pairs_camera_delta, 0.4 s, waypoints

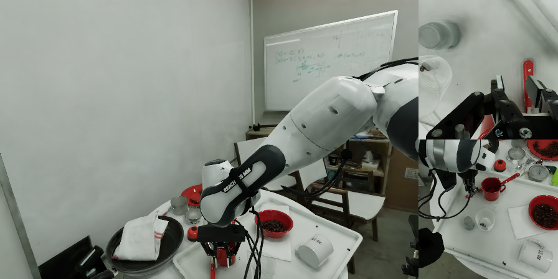R 43 403 663, 8 98 16, -99 6 10, 30. Camera 647, -6 -97 -24

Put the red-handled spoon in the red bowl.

position x=-34 y=+22 z=+12 rotation rx=+4.5 ry=-4.9 rz=-0.2 grip=+1
